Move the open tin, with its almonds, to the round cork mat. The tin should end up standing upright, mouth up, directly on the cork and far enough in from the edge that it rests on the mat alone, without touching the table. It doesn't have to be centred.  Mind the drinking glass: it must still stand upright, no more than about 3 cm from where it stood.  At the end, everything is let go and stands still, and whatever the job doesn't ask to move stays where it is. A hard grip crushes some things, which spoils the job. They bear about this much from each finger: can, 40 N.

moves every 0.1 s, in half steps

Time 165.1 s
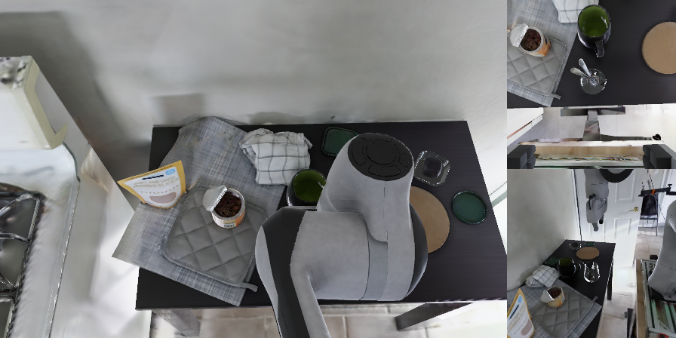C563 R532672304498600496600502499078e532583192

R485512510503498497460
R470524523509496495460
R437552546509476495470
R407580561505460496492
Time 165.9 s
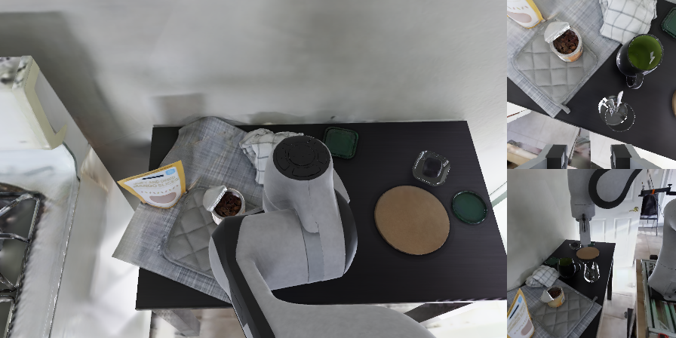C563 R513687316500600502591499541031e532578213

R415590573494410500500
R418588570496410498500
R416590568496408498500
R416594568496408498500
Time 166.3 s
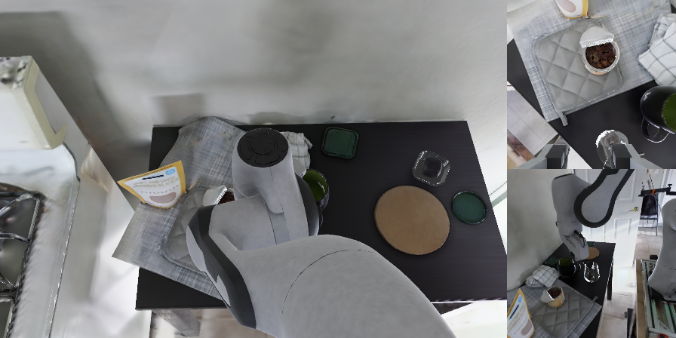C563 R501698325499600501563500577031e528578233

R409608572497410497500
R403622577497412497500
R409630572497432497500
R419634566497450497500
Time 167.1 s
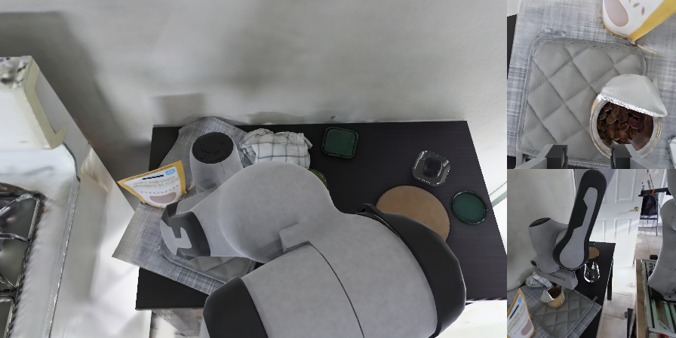C563 R483725339499600499521501598031e516591266

R492512509502494499500
R495506507502494499500
R497506503502494499500
R497506503502494499500
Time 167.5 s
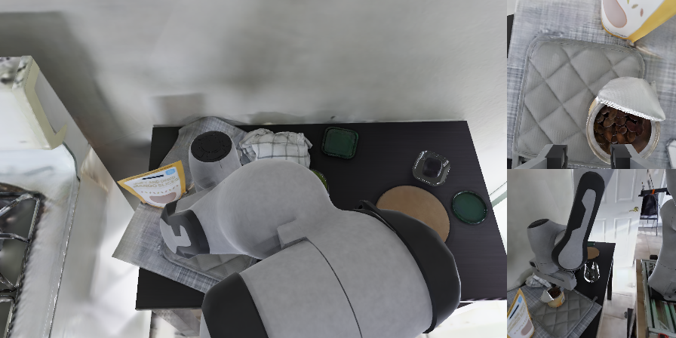C563 R482726340500600499520501598031e516592267

R496506501
R496506501
R497506500
R498506501
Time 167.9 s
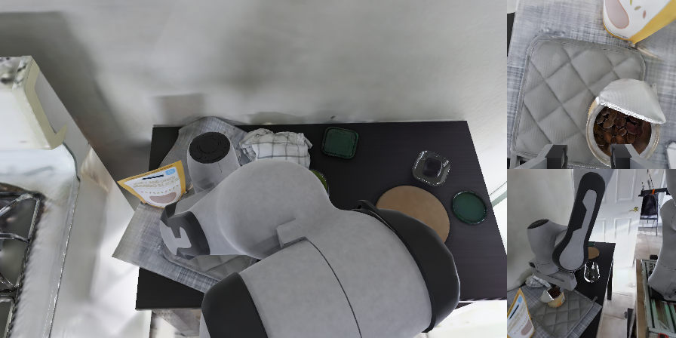C563 R482726340500600500519500598031e516592267

R498506501
R500504503
hold
hold
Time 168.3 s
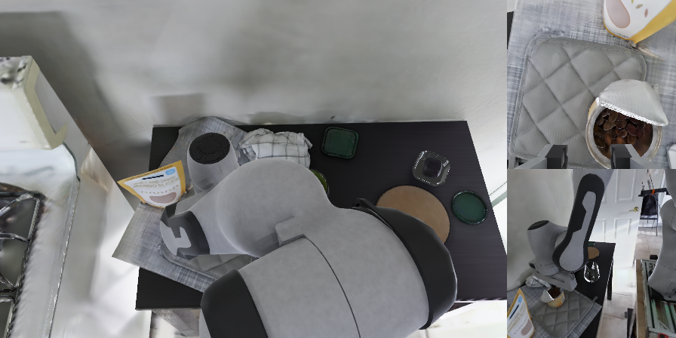C563 R482727340500600500519500598031e516592268

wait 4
R505522496
R510548494
R509568495
R509582495
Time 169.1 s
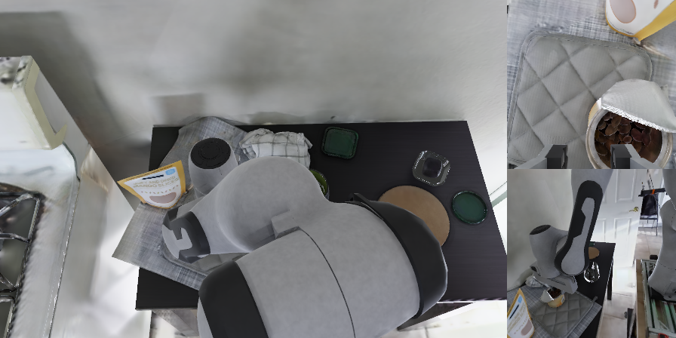C563 R482732339499600500518500598031e515595271

R509572498
R507556502
R505530506
R504512507
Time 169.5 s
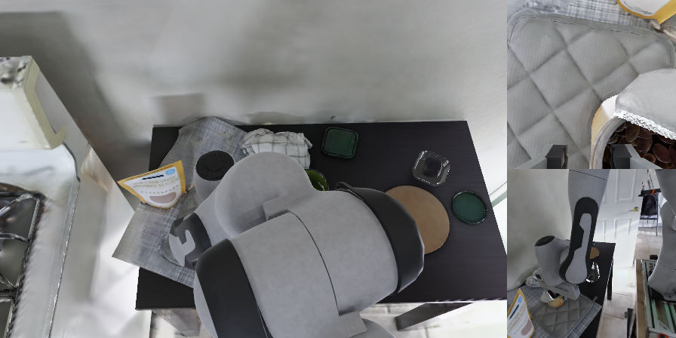C563 R483741338499600499517501598031e513600276

R504500507
R502494506
R504496505502504499477
R504496502502504499477
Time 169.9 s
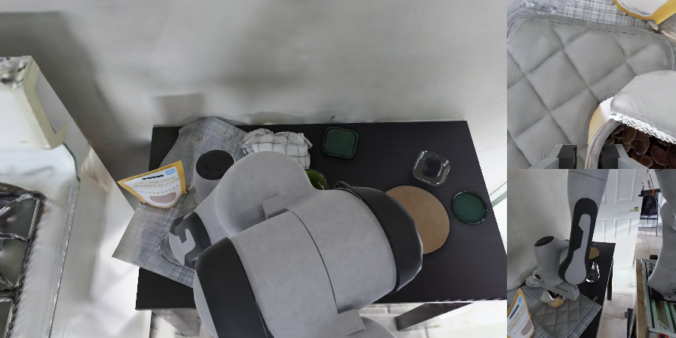C563 R483741339499600499517501598014e513600277

R504496502502504499491
hold
hold
hold
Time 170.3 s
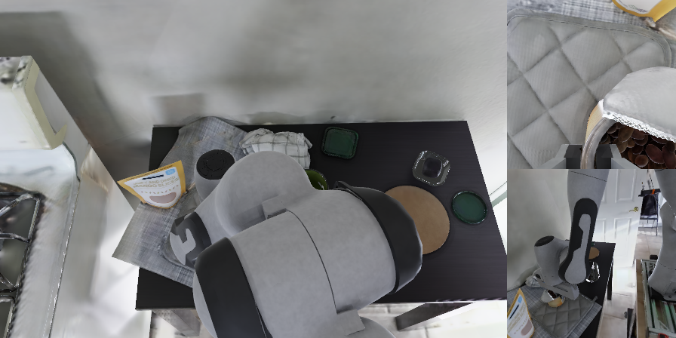C563 R483741339500600500519500598010e513600277

hold
hold
hold
hold
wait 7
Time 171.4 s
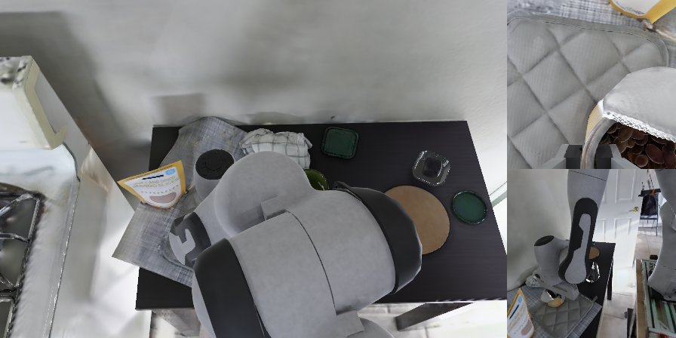C563 R483741340500600500519500598010e513599276

R502500496
R502500496
R502480496
R505458496
R510428497
R517402496
R522404495
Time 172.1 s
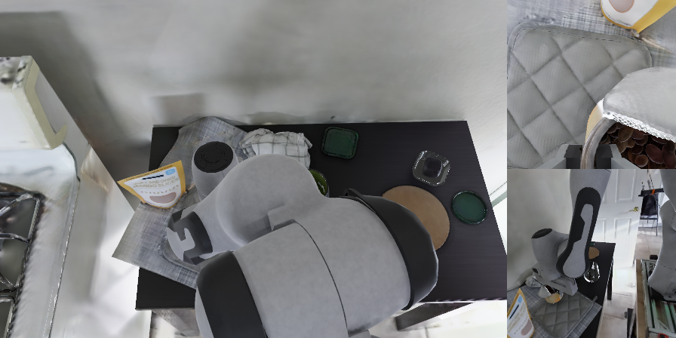C563 R483732341500600501519499598010e515595272

R523416493
R518448490
R509478489496496501500
R504498489494496502500
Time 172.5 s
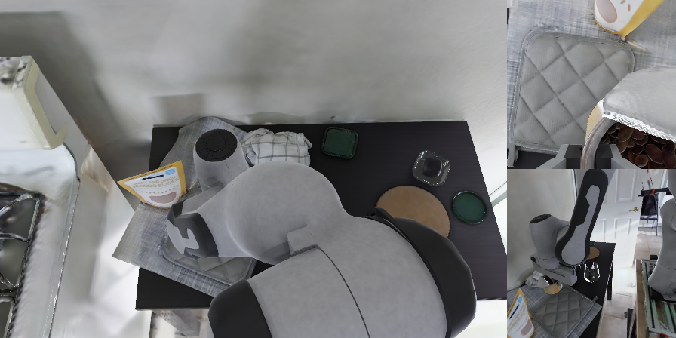C563 R486723341501600502521497598010e518590265

R501506492494496502500
R500506494494496502500
R499504496494496502500
R499504498495496504500
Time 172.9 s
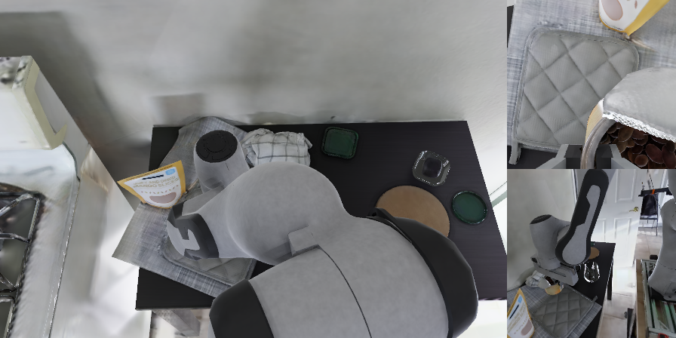C563 R486723339501600501519499598010e518590265

hold
R497502503
R497502503
R497502503
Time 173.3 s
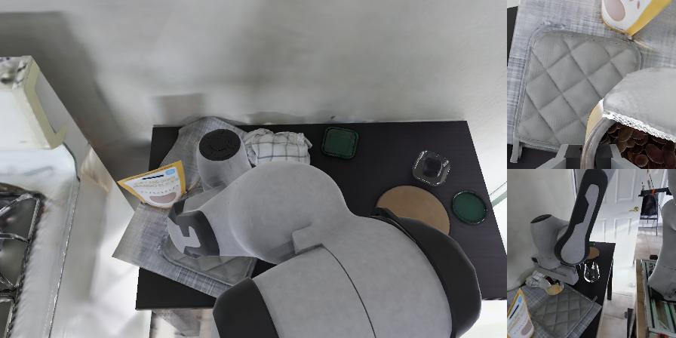C563 R486723339500600500518500598010e519590265

R497502503
R497502503
R497502503
R498502504
R508482506
R516460507
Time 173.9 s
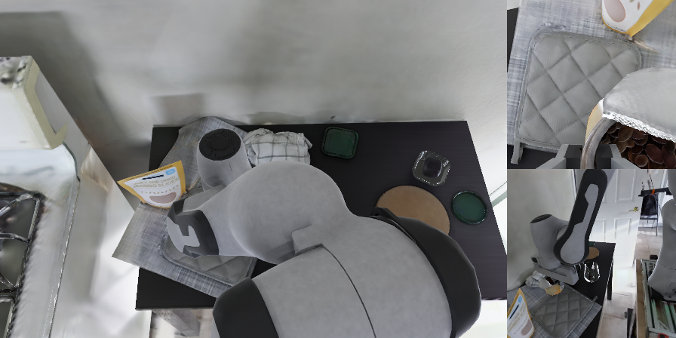C563 R486723339500600499519501598010e519589264

R547422512
R575386515
R615372515
R639372513
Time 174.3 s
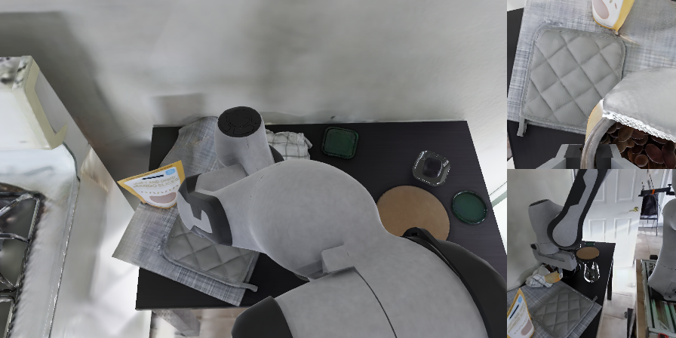C563 R497711343499600498518502598010e523585258

R663400506
R673430497
R678466487
R678490480
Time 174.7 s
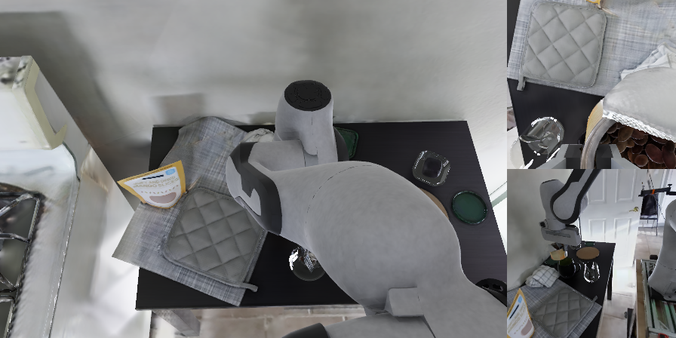C563 R523700346499600499518501598010e530582250

R675508474
R673518471
R670528471
R667538474
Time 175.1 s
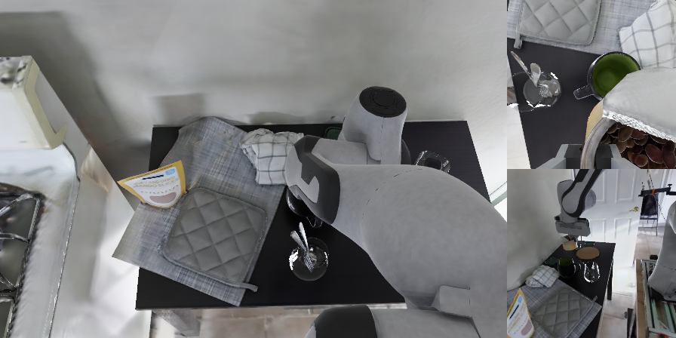C563 R551702343499600498518502598010e536582250

R664554476
R661566479
R656582480
R655590484
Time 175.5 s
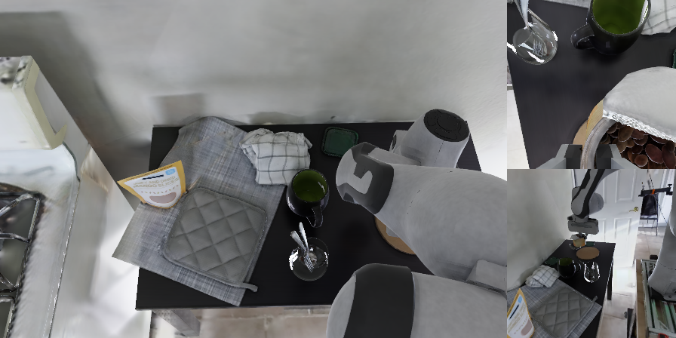C563 R575711338498600499518502598010e542585256

R643608489
R634622494
R602624500
R576622506
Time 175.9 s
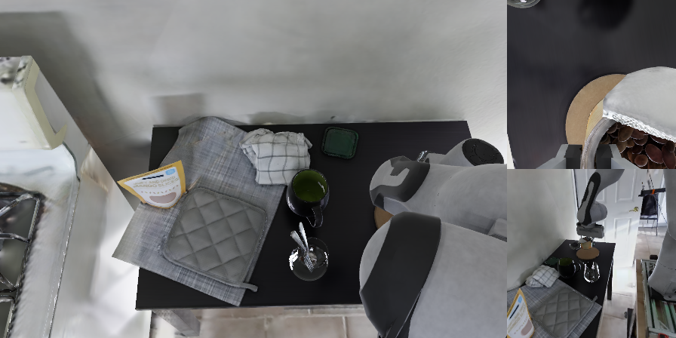C563 R594727334498600499519502598010e551593267

R544598512
R524576516
R511550517
R509530516505500496500
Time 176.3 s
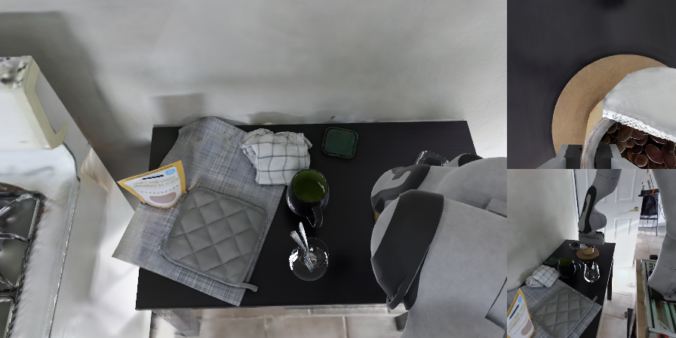C563 R598740335498600498519503598010e556601275

R508514512505500496500
R509504511505500496500
R509498508505500496500
R508498506
R508498506
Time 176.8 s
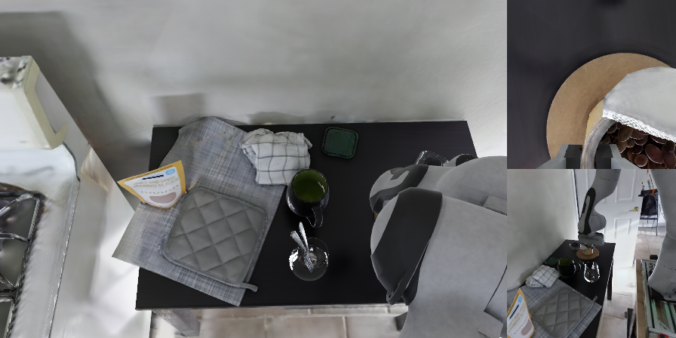C563 R598741335499600498518502598010e556602277

R508498506
R505500503
R504500502
hold
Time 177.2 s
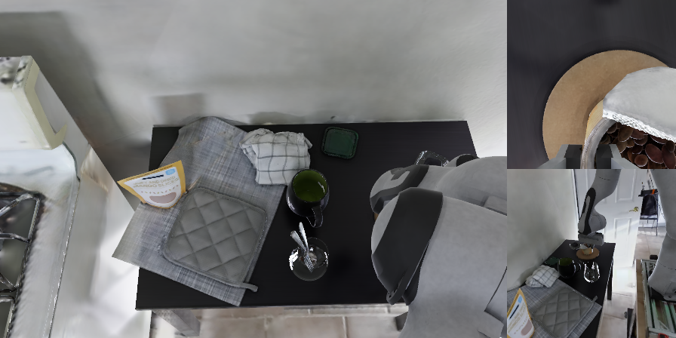C563 R599741336500600500519500598010e557602277

hold
hold
hold
R499500498500500500523
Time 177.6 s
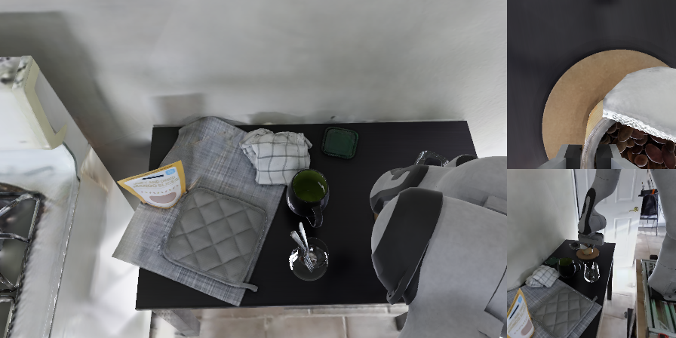C563 R599741336500600500519500598014e557602277

R499500498500500500523
R499500498500500500514
hold
hold
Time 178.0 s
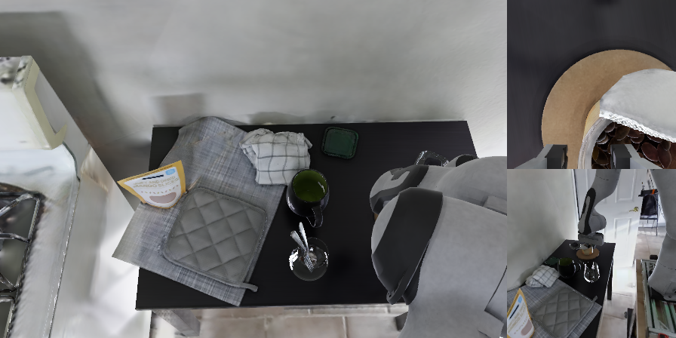C563 R599741336500600500519500598031e557602276

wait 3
R499476498
R499450498
R499410498
R498374494
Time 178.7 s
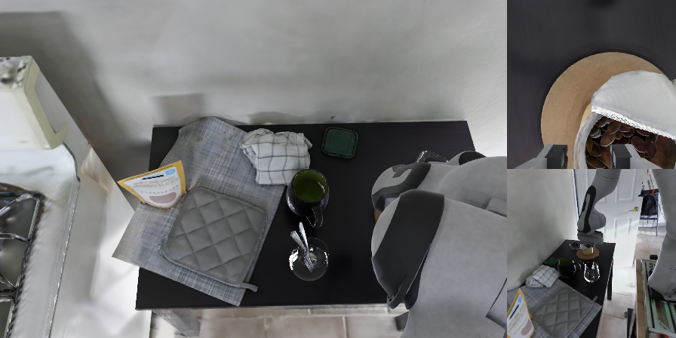C563 R599736338500600501519499598031e556600274

R497370490497500500540
R494384481496500498540
R491424477494500500532
R489460475493502498511
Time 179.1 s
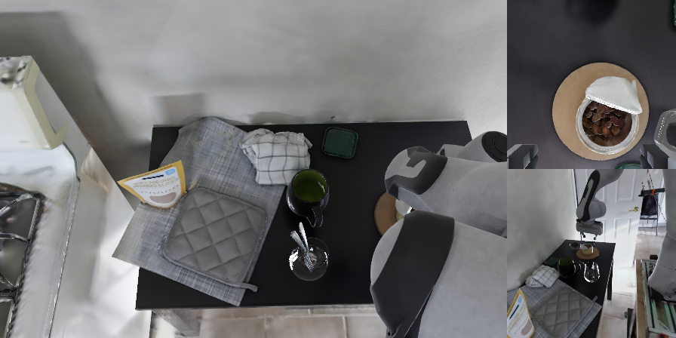C563 R600721339499600503518497598075e552592266

R489486478493502498500
R492496481492502496500
R494498484492502496500
R496496485493502495500
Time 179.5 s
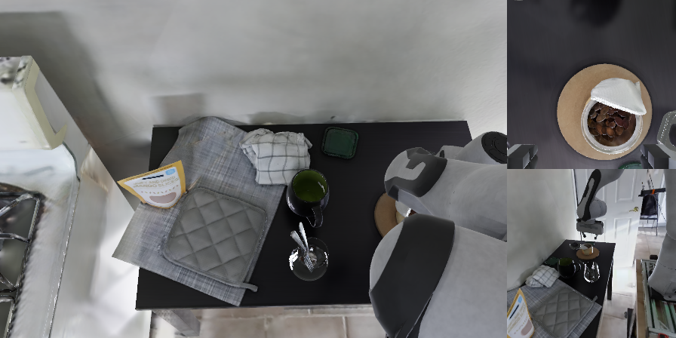C563 R599721337499600502518499598075e552591265

R497494490495502497500
R496492493
R498492494
R499492496
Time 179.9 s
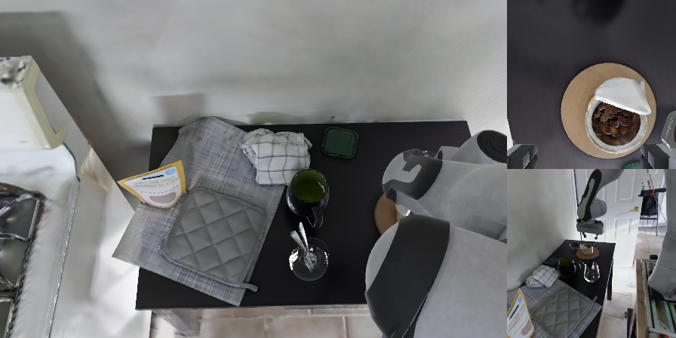C563 R599720336500600500519500598075e551591265

R500494497
hold
hold
hold
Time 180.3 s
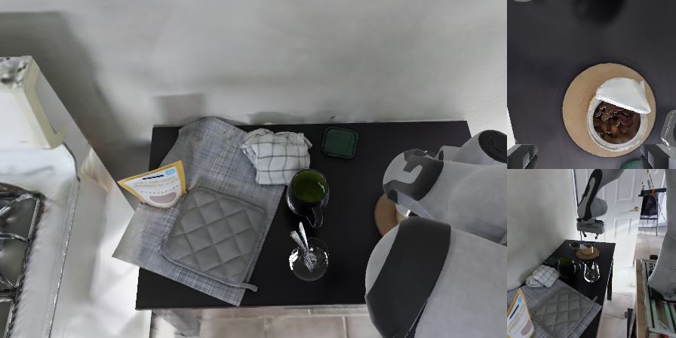C563 R599720336500600500519500598075e551591264

hold
hold
hold
hold
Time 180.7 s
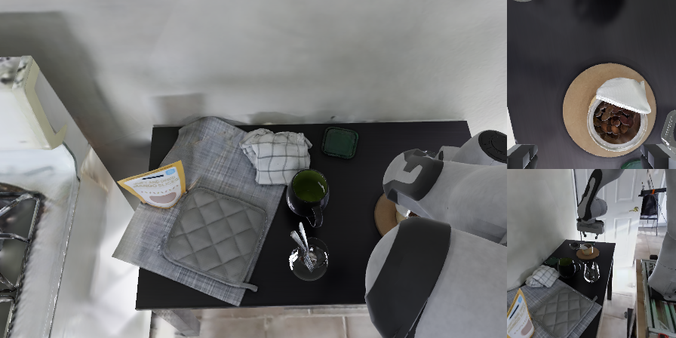C563 R599720336500600500519500598075e551591264

hold
hold
hold
hold
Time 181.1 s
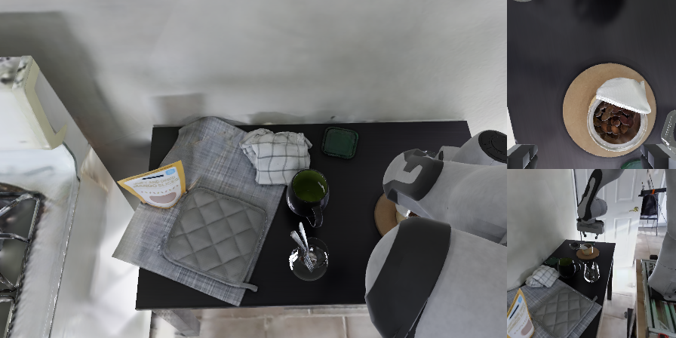C563 R599720336500600500519500598075e551591264

hold
hold
hold
hold
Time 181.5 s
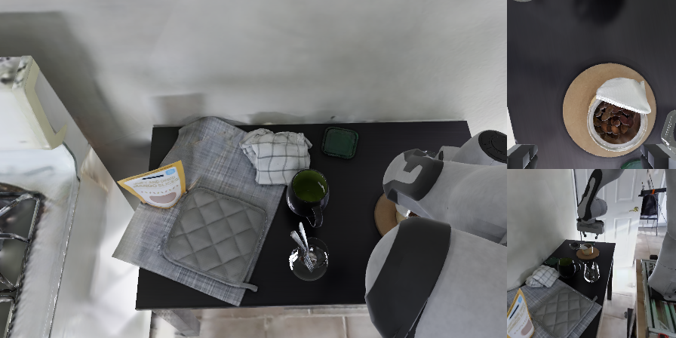C563 R599720336500600500519500598075e551591264

done
